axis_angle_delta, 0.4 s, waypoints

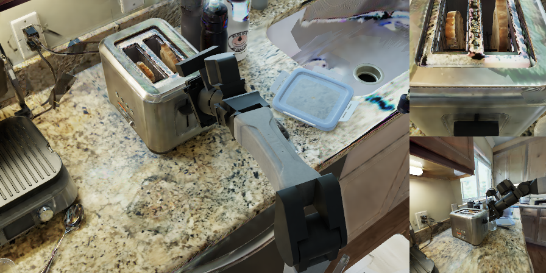R 450 -105 155, 82 -6 -58, -5 -100 4, 0. Camera -186 355 1025, 51 -38 -77, -60 -80 0

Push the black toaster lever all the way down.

position: 1.8 -0.2 0.9; rotation: 0.65 -0.62 0.43 3.0
